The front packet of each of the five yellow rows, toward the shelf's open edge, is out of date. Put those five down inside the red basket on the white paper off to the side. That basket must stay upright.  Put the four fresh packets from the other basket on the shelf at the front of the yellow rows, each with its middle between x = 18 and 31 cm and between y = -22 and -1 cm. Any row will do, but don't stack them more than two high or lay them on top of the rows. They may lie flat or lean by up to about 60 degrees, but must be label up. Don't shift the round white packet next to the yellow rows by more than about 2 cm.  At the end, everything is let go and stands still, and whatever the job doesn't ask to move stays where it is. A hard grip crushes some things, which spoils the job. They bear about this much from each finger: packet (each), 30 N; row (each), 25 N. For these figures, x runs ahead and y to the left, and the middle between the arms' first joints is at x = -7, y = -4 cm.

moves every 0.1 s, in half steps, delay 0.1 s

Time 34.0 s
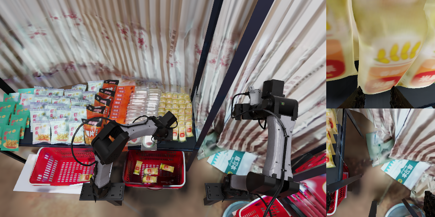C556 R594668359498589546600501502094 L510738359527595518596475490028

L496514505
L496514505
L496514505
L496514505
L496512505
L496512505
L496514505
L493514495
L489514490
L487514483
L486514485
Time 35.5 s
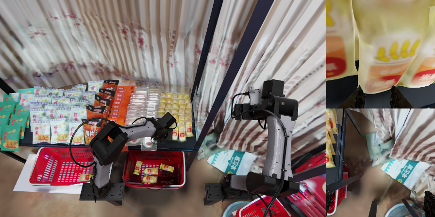C556 R594668359498589546600501502094 L510738359529593522596473490027

L476514466491500507500
L477514469491500507500
L479514469489500507500
L479514469489500509500
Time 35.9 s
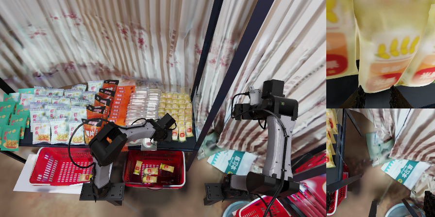C556 R594668359498589546600501502094 L510738359529593523596472490027

L477514469489500509500
L477514469489500509500
L479514469489500509500
L477514469489500509500
L484504478489502509500
L493492485489502509500
L492492480489502509500
L489494477489502507500
L486500472490500505507
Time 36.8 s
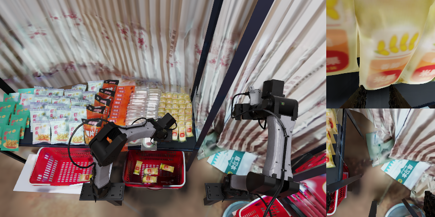C556 R594668359498589546600501502094 L510738359528593522596473491025

L486500468492500506500
L485500469492502504500
L486498474492502504507
L489490482495500502500
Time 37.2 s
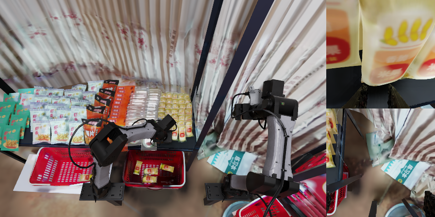C556 R594668359498589546600501502094 L509740356526594520596475491022

L492486487
L492486487496500501507
L492486487
L494486487
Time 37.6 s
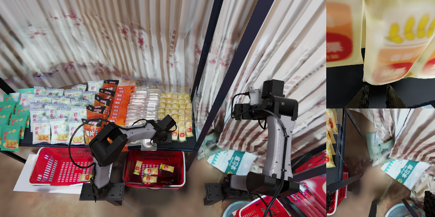C556 R594668359498589546600501502094 L508740356526595520597475492019

L495486490498502499507
L499486491
L500494494
L501500496498502499507
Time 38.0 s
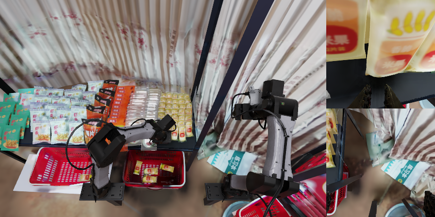C556 R594668359498589546600501502094 L508737355526594520596475491016

L501504496
hold
L501502498498500499507
hold
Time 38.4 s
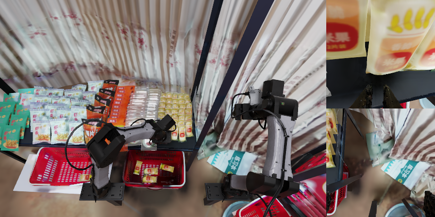C556 R594668359498589546600501502094 L508738355526595520597475492013

hold
hold
hold
L504490506499498510535
